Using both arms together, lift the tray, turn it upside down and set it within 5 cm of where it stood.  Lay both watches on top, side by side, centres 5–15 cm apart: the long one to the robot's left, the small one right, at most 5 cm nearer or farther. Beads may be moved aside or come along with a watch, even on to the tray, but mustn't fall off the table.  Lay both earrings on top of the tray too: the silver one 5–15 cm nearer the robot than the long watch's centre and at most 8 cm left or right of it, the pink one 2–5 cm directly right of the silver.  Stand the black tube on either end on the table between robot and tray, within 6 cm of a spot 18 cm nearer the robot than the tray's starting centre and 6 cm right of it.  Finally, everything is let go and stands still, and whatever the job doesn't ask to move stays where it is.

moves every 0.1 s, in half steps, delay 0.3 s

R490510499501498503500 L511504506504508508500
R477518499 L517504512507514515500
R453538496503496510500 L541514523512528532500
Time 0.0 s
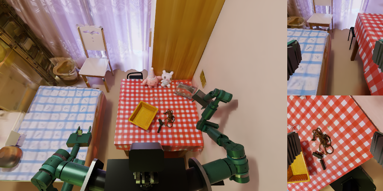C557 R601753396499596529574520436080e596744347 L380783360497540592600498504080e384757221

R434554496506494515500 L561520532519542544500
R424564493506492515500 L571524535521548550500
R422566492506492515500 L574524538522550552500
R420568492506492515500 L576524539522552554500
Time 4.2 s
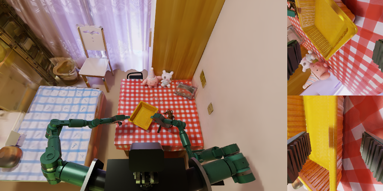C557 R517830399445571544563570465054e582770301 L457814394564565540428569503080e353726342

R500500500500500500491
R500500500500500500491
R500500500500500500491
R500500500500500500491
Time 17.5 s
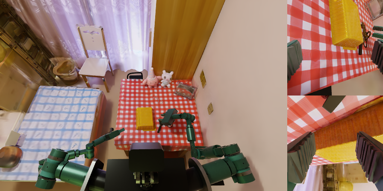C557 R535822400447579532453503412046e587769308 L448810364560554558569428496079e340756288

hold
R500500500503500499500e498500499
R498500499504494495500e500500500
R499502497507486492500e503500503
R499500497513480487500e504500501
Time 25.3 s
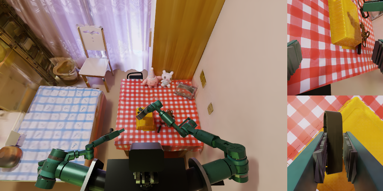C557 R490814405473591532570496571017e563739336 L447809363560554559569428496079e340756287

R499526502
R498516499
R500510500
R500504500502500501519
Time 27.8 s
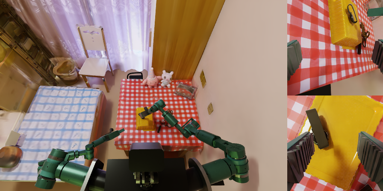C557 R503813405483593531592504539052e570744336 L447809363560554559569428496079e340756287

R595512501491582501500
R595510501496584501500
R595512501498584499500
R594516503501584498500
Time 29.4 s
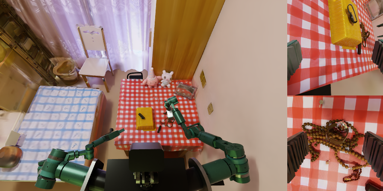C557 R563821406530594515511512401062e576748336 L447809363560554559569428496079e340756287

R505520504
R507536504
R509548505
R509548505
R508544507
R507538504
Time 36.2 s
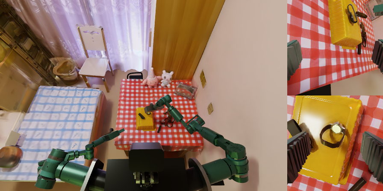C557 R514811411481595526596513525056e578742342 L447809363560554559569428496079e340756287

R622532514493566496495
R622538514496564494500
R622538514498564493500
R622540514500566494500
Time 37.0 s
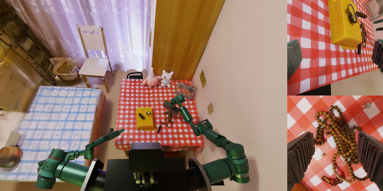C557 R567825418514597521570506429048e591749341 L447809363560554559569428496079e340756287

R537516504503518499500
R516506503501510498500
R506502500
hold
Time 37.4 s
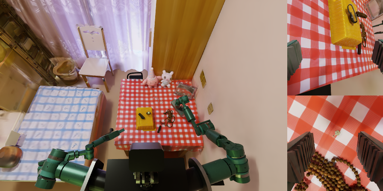C557 R581831419522596519551506414048e594749342 L447809363560554559569428496079e340756287

hold
hold
R497514501499492502495
R497530503497486501495
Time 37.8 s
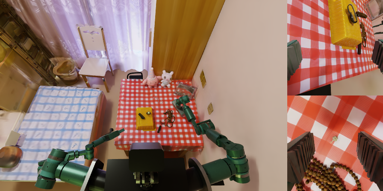C557 R583831419523595518549505413048e594748342 L447809363560554559569428496079e340756287

R499544504497484501493
R499550504497484501493
R501536504498492499493
R501518504500498500493
R499510504500500500493
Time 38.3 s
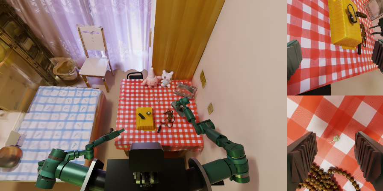C557 R583840420520596519558504419040e593747343 L447809363560554559569428496079e340756287

R502510501500500500494
R501506503
R502506501
R500504500500500500495
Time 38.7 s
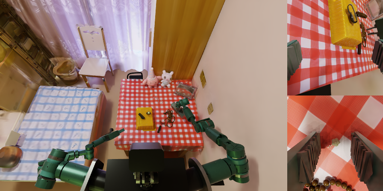C557 R583843420520596519559503419033e592745345 L447809363560554559569428496079e340756287

R500502500500500500495
R501502503500500500493
R499500502500500500493
R499500502500500500493
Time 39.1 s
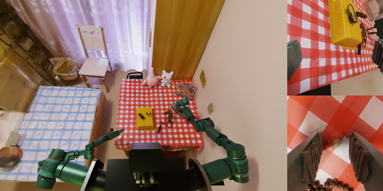C557 R583844421520596519559504419029e592744346 L447809363560554559569428496079e340756287

R499500502502500501493
R500500500502500501493
R501502498500500500493
R500500500500500500493
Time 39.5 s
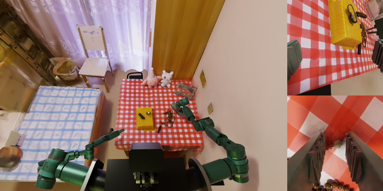C557 R583844421520596520559504420022e591743347 L447809363560554559569428496079e340756287

R500500500500500500494
R499500502500500500495
R499498502500500500495
R499498502502500501495
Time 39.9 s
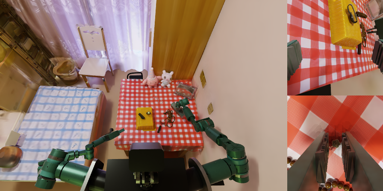C557 R583844421520596519559504420014e592744346 L447809363560554559569428496079e340756287

R500500500500500500495
R501502498500500500495
R499498502500500500495
R500500500500500500507
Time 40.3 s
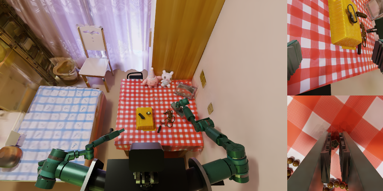C557 R583844421520596520559504420009e592744346 L447809363560554559569428496079e340756287

hold
hold
hold
hold
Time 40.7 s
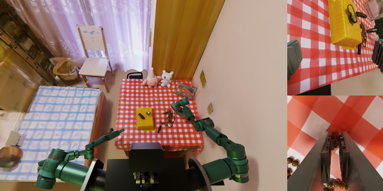C557 R583844421520596520559504420010e591744346 L447809363560554559569428496079e340756287

R500492500
R500482500
R501458498
R501438498
R468438487500482500500
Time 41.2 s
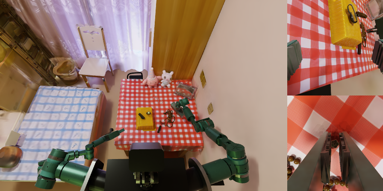C557 R582842421519596520559505420010e593746345 L447809363560554559569428496079e340756287

R438444477500466500500
R416454467500456500500
R402458464500450500500
R397464460498446499500
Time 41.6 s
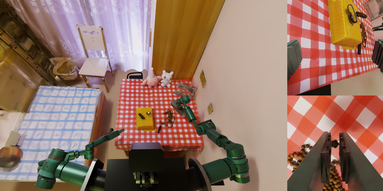C557 R577829419517596522569504427010e595750341 L447809363560554559569428496079e340756287

R395466462500446500500
R395472462500446500500
R395476462500446500500
R393482461499446502500
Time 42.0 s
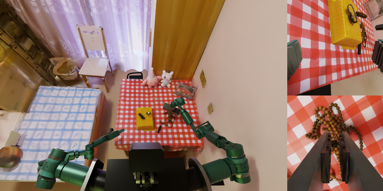C557 R556821411508596527591504459010e593753337 L447809363560554559569428496079e340756287

R391488460499444502500
R391496460500444500500
R390498462500444500500
R391504460500444500500
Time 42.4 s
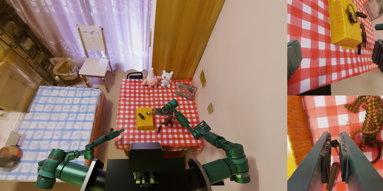C557 R533818403497596527600503500010e587752336 L447809363560554559569428496079e340756287

R391510460499444502500
R404512465499452502500
R417510471502460501500
R443506481502472501500
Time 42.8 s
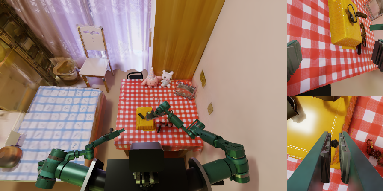C557 R513819395487596524593503537010e579749336 L447809363560554559569428496079e340756287

R464502488499484502500
R483500494500492500500
R494500498
hold
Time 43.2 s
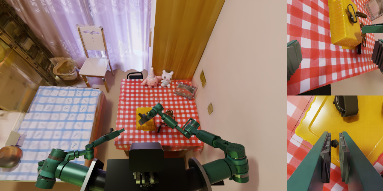C557 R497820389480596520580504560010e571745336 L447809363560554559569428496079e340756287

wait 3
R500506500
R501514498
R501522496
R501528498
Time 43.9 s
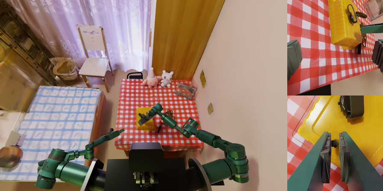C557 R497821390480596520579504561009e570744336 L447809363560554559569428496079e340756287

R501522498
R500510500
R500504500500500500514
R500502500500500500511
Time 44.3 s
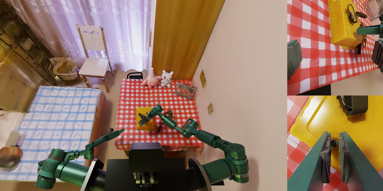C557 R497825389481596520579503561009e569744335 L447809363560554559569428496079e340756287

R498500499500500500505
hold
hold
hold
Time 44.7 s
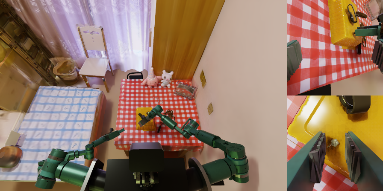C557 R497826389481596520579503561021e569744335 L447809363560554559569428496079e340756287

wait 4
R503488499500500500505
R503476497500500500505
R518462502500502500507
R534452505498504499505
R571470527499510497516
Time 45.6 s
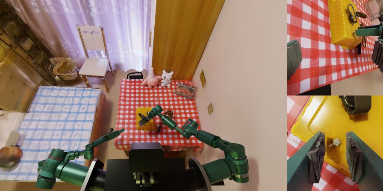C557 R496823389480596520578504562025e571745335 L447809363560554559569428496079e340756287

R599492545501516496514
R615512552500516494509
R613520552499516496500
R613534554501516496500
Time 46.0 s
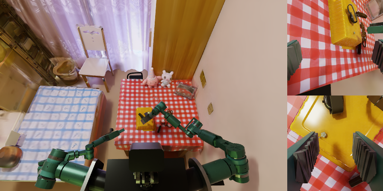C557 R506817392482596521581503558041e578747337 L447809363560554559569428496079e340756287

R613546552501516496500
R601550545501516496500
R586550540501514496500
R557536526501508498500
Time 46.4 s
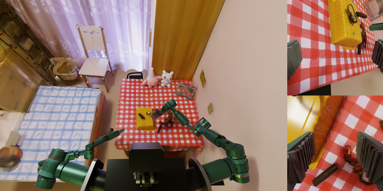C557 R533823405488597523589500546046e592750340 L447809363560554559569428496079e340756287

R535520516
R516508508
R506502502
hold
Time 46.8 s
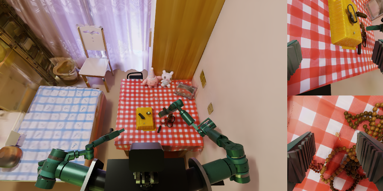C557 R547831411491597525592498540046e599751340 L447809363560554559569428496079e340756287

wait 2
R499516502500486500495
R500530506499472502495
R501542509497470501493
R499550510499470502493
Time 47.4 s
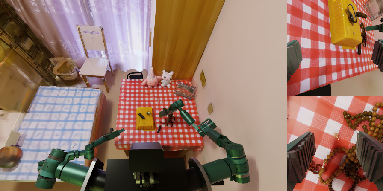C557 R547832411491597524591498542045e599751340 L447809363560554559569428496079e340756287

R497536508499482502493
R497520503499496502493
R495510502500500500493
R497508501500500500493
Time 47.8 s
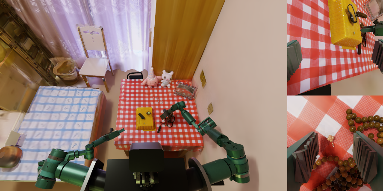C557 R549843413486597520579499561036e598749342 L447809363560554559569428496079e340756287

R497506501500500500493
R500506500500500500493
R499504502500500500493
R500502500500500500493
